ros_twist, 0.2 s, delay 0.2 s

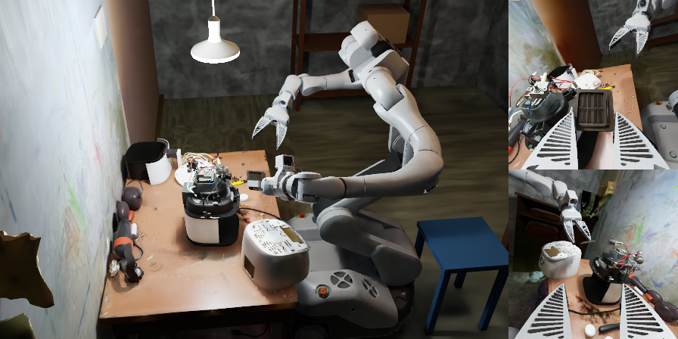R 350 -63 241, 44 85 -28, 88 -35 32, 93. L 409 232 246, 32 -79 -52, -94 -18 -29, 68. Camera 583 1626 1269, -9 -82 -56, -99 11 0

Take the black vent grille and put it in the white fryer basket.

right_twist: {linear: {x: 0.009, y: 0.094, z: 0.014}, angular: {x: -0.12, y: -0.14, z: 0.55}}
right_gripper: {position: 0.095}
left_twist: {linear: {x: -0.056, y: -0.224, z: -0.012}, angular: {x: 0.19, y: -0.27, z: -0.27}}
left_gripper: {position: 0.052}
